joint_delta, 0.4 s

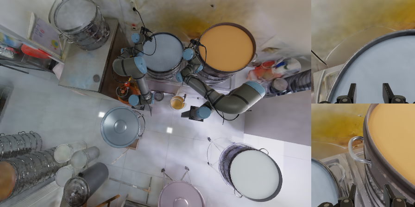R joints -41 -90 -113 -48 50 61, 572 -148 384, 67 -23 -70, -33 -94 -1, 41. L joints -73 -113 -105 -14 67 28, 745 331 281, 67 -23 -71, -33 -94 0, 40. Camera -118 -3 1308, 12 12 -99, 19 -98 -10

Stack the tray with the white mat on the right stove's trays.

R562374491582482578499 L580470499498453572499
